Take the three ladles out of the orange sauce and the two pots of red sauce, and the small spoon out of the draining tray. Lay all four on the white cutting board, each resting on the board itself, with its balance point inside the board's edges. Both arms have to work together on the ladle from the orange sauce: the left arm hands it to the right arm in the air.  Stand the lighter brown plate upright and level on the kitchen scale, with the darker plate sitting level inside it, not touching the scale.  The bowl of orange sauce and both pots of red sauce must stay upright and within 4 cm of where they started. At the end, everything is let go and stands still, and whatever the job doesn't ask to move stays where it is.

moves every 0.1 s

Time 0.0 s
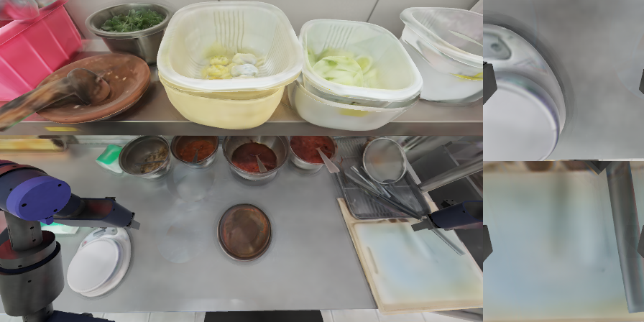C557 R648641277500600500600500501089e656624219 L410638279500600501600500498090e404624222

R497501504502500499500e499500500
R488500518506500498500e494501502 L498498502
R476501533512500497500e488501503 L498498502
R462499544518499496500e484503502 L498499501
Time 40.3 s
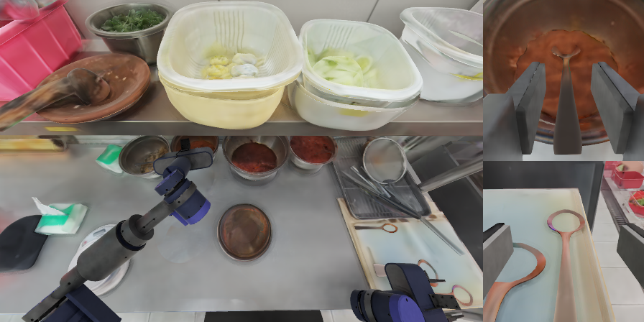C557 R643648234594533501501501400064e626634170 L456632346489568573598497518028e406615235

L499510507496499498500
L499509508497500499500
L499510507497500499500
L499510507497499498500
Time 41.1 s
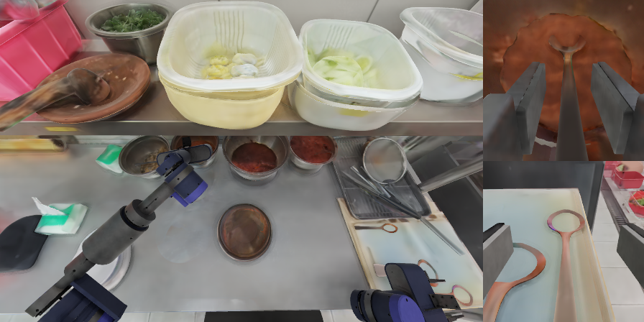C557 R643648234594533501501501400064e626634170 L454641352492575566598494520028e408613239

L499510507495500499500
L500509506494500498500
L500510505493500498500
L500508504494500499500
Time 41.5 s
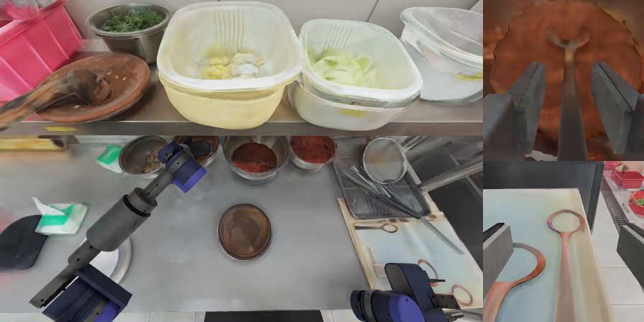C557 R643648234594533501501501400064e626634170 L454645355494581559598493520028e410610242

L500507503495500499500
L500505502
L500503500
L500501500500501500472
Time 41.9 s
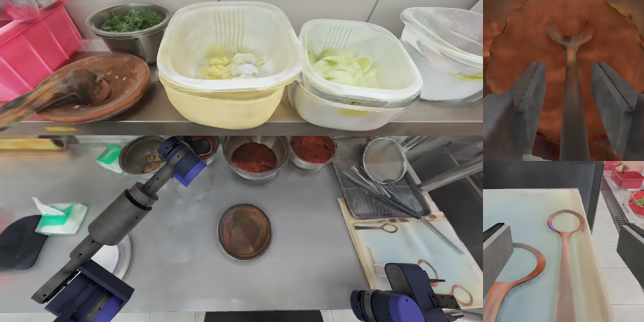C557 R643648234594533501501501400064e626634170 L454647355494583556598493520021e411609244

L500500500500500500472
L500500500500500500488
L500500500500500500489
L500500500500500500489
L500495500504500501490
L500489500507500501490
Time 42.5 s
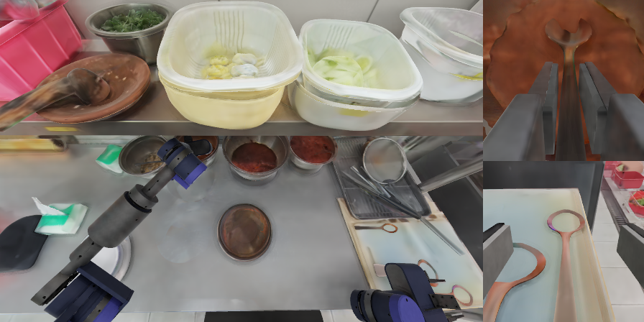C557 R643648234594533501501501400064e626634170 L454646355494581558598493520013e410610243

L500489500507500501490
L499489500507500501490
L500489498506500501490
L500489498506500501490
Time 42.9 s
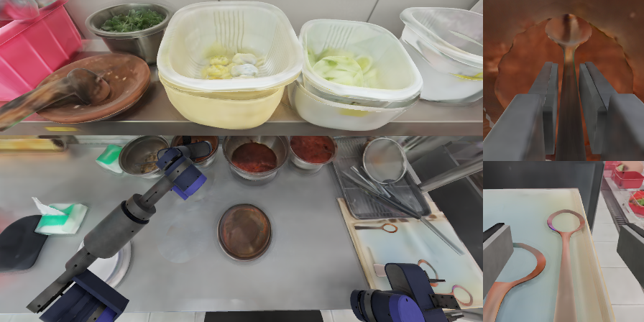C557 R643648234594533501501501400064e626634170 L454640355493574566598492519013e408612240

L501489498506500501490
L500489497505500501490
L500488497505500501490
L500489497505500501490
